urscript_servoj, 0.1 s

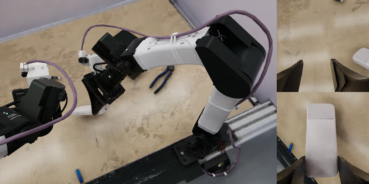R joints 37 91 53 -21 -29 16, 230 -42 85, 9 66 -74, 46 -69 -56, 54. L joints -53 78 50 -25 -44 -27, 265 121 136, 80 9 -59, -7 -97 -24, 54. Camera -133 -23 731, 48 -20 -86, -41 -91 -1
servoj([0.6446, 1.5820, 0.9270, -0.3626, -0.4986, 0.2807]) # right
rq_move(109) # right
servoj([-0.9326, 1.3605, 0.8743, -0.4425, -0.7746, -0.4670]) # left
rq_move(110) # left

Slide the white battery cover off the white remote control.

servoj([0.7576, 1.5247, 0.7250, 0.0676, -0.1856, 0.1402]) # right
rq_move(221) # right
servoj([-0.7700, 1.5896, 1.1120, -0.6800, -0.5453, -0.7511]) # left
rq_move(157) # left
